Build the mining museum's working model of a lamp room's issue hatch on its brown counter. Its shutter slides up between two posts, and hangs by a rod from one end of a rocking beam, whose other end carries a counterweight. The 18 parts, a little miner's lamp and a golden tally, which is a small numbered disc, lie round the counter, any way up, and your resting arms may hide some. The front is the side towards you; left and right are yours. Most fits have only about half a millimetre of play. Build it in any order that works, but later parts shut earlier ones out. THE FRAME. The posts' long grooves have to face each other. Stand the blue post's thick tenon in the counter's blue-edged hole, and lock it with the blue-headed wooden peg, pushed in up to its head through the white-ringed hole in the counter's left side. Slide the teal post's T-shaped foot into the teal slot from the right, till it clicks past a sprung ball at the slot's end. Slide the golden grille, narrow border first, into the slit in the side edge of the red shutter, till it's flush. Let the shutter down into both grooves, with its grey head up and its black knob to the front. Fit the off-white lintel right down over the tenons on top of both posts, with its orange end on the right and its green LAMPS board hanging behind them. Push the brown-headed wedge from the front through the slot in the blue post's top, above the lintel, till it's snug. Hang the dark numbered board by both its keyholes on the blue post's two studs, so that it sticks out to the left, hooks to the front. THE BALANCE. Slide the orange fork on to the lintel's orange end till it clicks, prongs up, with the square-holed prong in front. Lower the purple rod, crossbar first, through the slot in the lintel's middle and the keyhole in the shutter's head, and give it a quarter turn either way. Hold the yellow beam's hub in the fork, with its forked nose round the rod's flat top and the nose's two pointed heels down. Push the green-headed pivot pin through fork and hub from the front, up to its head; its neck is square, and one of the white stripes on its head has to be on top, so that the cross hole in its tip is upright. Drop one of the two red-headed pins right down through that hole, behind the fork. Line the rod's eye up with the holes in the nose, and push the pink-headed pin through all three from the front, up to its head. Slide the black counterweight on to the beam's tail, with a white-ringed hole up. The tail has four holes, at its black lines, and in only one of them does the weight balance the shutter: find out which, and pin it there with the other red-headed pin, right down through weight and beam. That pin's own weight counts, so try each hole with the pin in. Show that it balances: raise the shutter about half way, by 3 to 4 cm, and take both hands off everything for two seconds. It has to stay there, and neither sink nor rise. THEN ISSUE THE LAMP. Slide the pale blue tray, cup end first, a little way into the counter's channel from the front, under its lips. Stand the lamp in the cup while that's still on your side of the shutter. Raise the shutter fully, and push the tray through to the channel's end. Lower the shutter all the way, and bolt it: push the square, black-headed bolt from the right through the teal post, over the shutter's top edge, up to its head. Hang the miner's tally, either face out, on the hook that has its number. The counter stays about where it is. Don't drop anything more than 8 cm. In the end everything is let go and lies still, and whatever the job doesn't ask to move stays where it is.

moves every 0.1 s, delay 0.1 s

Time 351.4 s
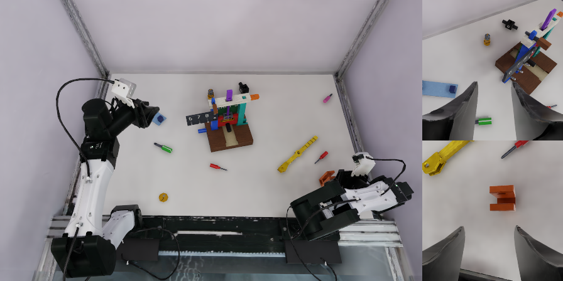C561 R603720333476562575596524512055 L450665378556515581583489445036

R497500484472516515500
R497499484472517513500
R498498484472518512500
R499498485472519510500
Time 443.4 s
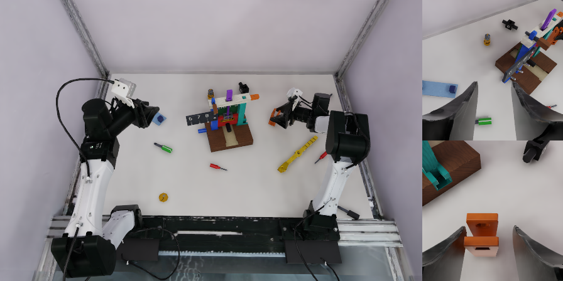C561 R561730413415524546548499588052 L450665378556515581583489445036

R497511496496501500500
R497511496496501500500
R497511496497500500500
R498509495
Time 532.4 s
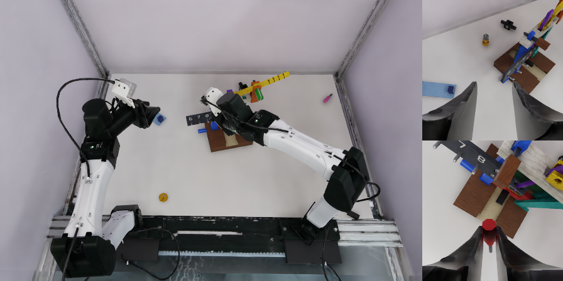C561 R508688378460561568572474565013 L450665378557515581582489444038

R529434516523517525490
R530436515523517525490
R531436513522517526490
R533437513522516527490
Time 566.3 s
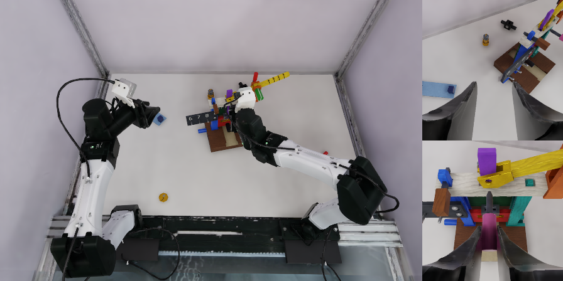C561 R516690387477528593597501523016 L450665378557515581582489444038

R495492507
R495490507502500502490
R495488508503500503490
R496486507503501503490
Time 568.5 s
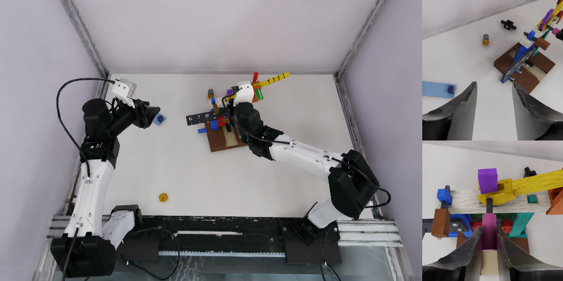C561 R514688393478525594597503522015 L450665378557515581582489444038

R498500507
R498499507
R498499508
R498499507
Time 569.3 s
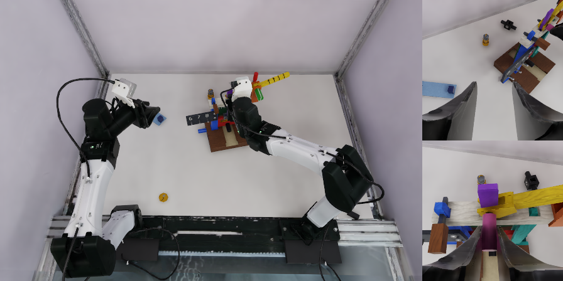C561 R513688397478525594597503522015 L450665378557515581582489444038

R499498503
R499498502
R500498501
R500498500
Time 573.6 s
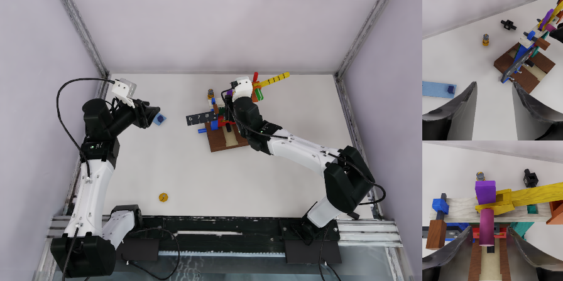C561 R515687395477527594597502523037 L450665378557515581582489444038

R540479485504502502500
R544493493503503501500
R533502499
R531503498501502499500
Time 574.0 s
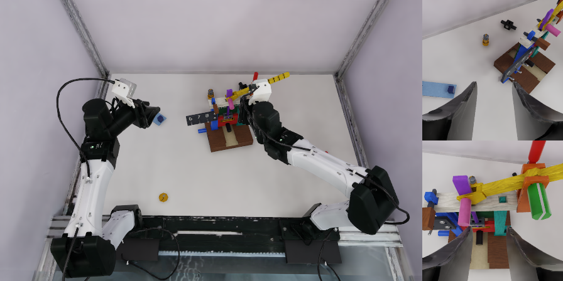C561 R529682389480522595598503520037 L450665378557515581582489444038

R530498497503501501500
R539497496504502501500
R544496502505504501500
R542495507505505501500
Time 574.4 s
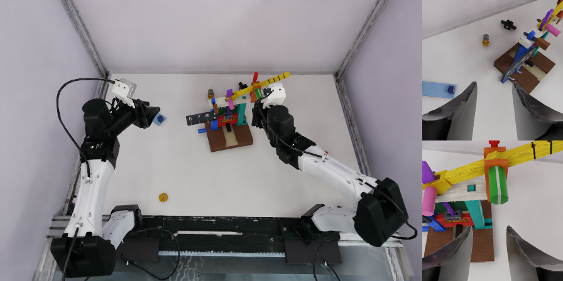C561 R541683388484521596599502516037 L450665378557515581582488444038

R539499512505505500500
R525501509503503500500
R524501512503503500523
R524499516503504500523
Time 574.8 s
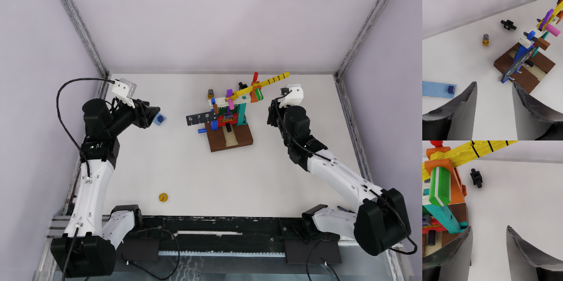C561 R553685391491520597600501509043 L450665378557515581582488444038

R533501522503507499517
R525503518502505499500
R523507520500505499500
R524508522500504499500
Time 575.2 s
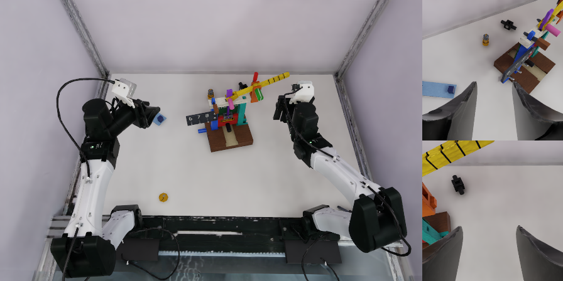C561 R563686396499519598600500501060 L450665378557515581582488444038

R531509527500506499500
R523504522501505499500
R521500523502504499500
R521495527503503500500
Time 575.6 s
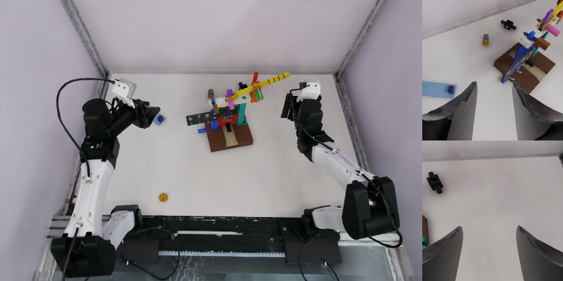C561 R572692400507523597600498493060 L450665378557515581582488444038

R529495533503505500500
R523493528504504500500
R519494529504502500500
R518495532504501500500
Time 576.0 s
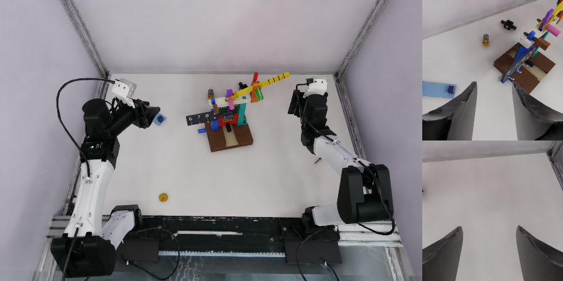C561 R581696406513525596599497487060 L450665378557515581582488444038

R524498539504502499500
R519496532504502499500
R513499533504500499500
R509499537504498500500
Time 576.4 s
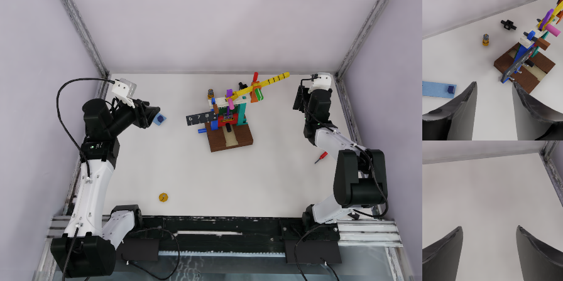C561 R589700413517527595599496484060 L450665378557515581582488444038

R512502546505498500500
R510501536504498500500
R502504535504497500500
R495504537504495500500
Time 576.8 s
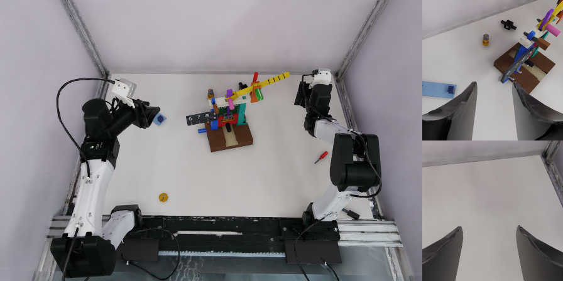C561 R592706422517528594599495484060 L450665378557515581582488444038

R492506546505494500500
R485513546504492500500
R479517543503491500500
R474515541504489500500
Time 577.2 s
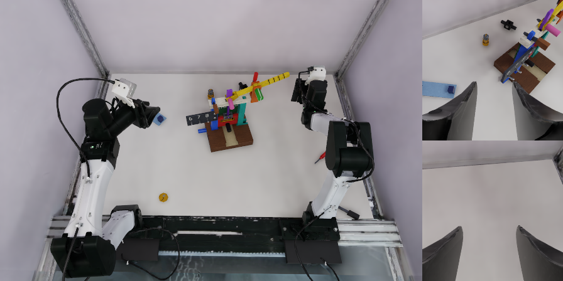C561 R591714434512529595599495489060 L450665378557515581582488444038

R479505533505491500500
R472505530505490500500
R468507530505489501500
R464511534505488501500
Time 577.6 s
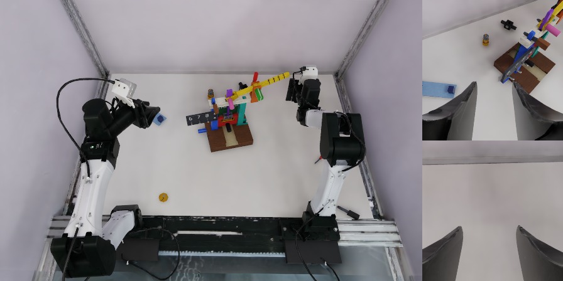C561 R586719441505529595600495496060 L450665378557515581582488444038

R470509527504490501500
R467511522503489501500
R463508520504488502500
R456507524505487502500
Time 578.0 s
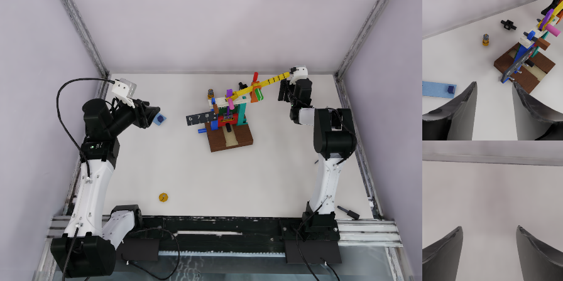C561 R579726446497530595600496504060 L450665378557515581582488444038

R462505519504489502500
R459505514503488502500
R457501511504487502500
R450500512504485502500
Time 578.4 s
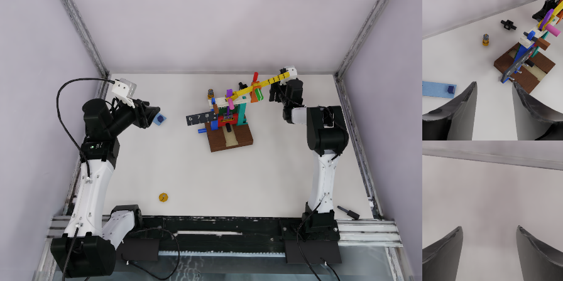C561 R569730449487530594599498514060 L450665378557515581582488444038

R460499511504488502500
R455500507503488502500
R456499504503488502500
R454497505504487502500
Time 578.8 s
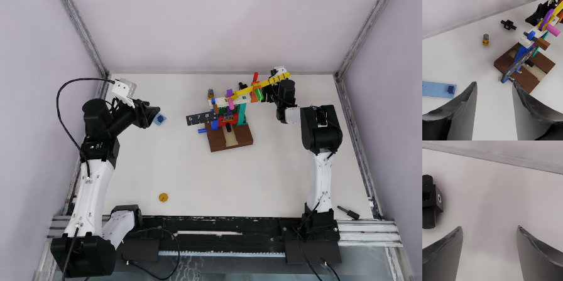C561 R558732449476530593597499525060 L450665378557515581582488444038

R461497505504489502500
R464497504504490502500
R470496504503492502500
R473496505503492502500
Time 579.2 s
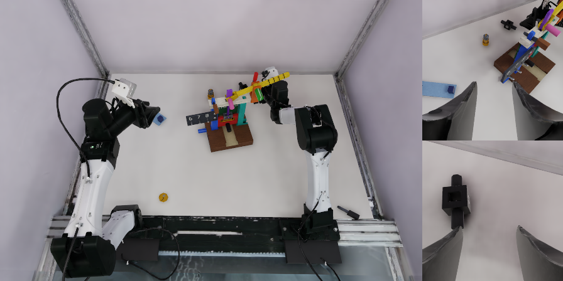C561 R548733449468529590594500534060 L450665378557515581582488444038

R474495505503493502500
R477497504503494502500
R481498504503495502500
R482498504503495501500
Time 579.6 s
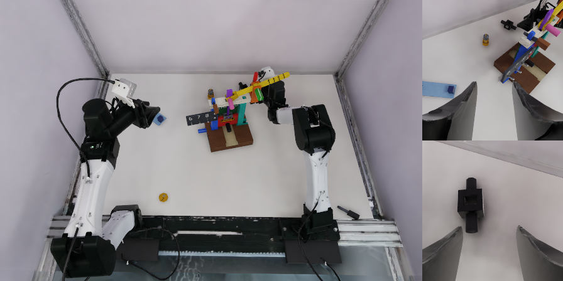C561 R543732448463528589592501538060 L450665378557515581582488444038

R483497505503496501500
R481496505503495501500
R480496505503495502500
R482496505503496502500
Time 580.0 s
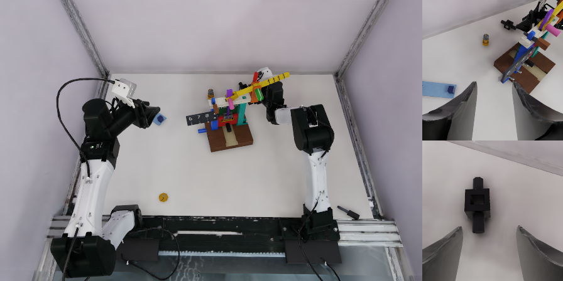C561 R541733448461528588592501540060 L450665378557515581582488444038

R486497505502497501500
R489497505502497501500
R490496506503498501500
R491497505502498501500
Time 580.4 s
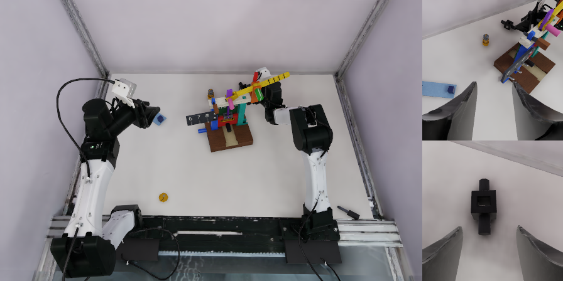C561 R539733448460528587591501541060 L450665378557515581582488444038

R491497505502498501500
R492497504502498501500
R494498503
R496499501
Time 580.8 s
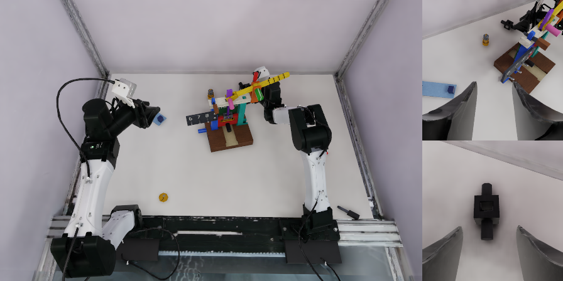C561 R538732449459527587591501542060 L450665378557515581582488444038

R499499501
hold
hold
hold
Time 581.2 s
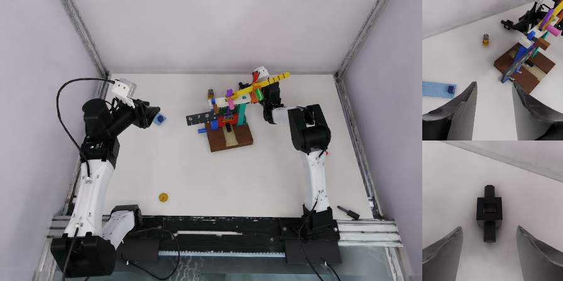C561 R537732449458526587590501543060 L450665378557515581582488444038

hold
R498506506
R495512511
R495514511
R495516509
R495513508
